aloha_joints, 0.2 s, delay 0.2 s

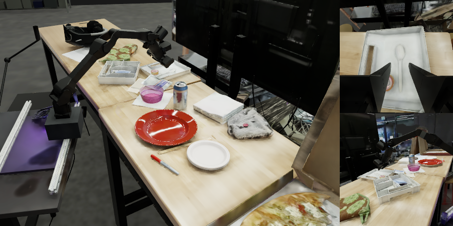R joints 34 146 131 -41 -3 9, 514 359 64, 44 36 -82, 47 -87 -12, 40. Camera 312 -1167 718, 13 83 -54, 99 -15 0
[0.596, 2.544, 2.291, -0.712, -0.045, 0.151, 0.46]

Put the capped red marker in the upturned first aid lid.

[0.409, 2.457, 2.274, -0.795, -0.030, 0.151, 0.46]
